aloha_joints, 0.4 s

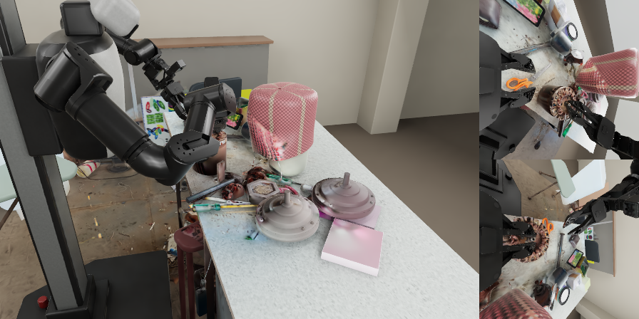R joints -52 -28 59 -116 -37 57 33, 377 133 155, 1 76 -65, 100 -1 0, 12. L joints -78 113 -99 -141 67 25 -11, 335 296 146, 53 -46 -71, -66 -76 0, 38. Camera 197 -1088 720, 21 85 -49, 97 -23 2
[-1.368, 1.980, -1.734, -2.452, 1.165, 0.435, -0.187, 0.41, -0.909, -0.493, 1.032, -2.026, -0.650, 0.992, 0.569, 0.13]

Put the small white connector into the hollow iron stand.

[-1.368, 1.980, -1.734, -2.452, 1.165, 0.435, -0.187, 0.41, -0.893, -0.496, 1.052, -2.004, -0.629, 0.959, 0.571, 0.00]
